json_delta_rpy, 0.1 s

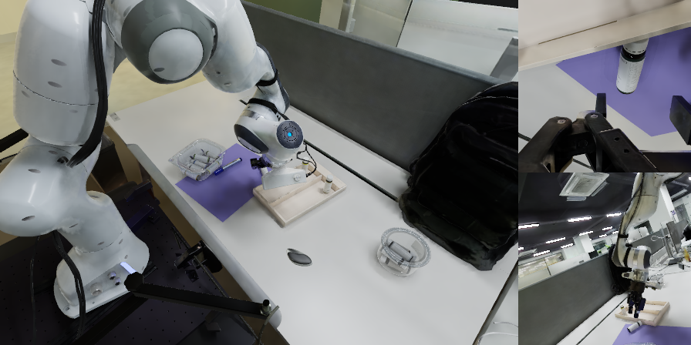R 542 16 75, 27 50 -82, -89 46 0, 52. Camera 43 -510 753, 47 54 -70, 75 -66 0

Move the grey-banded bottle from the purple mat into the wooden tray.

{"arm": {"position": {"x": 1.7, "y": 1.6, "z": -10.3}, "rotation": {"roll": 0.5, "pitch": 0.1, "yaw": -0.3}, "grip": 0.62}}
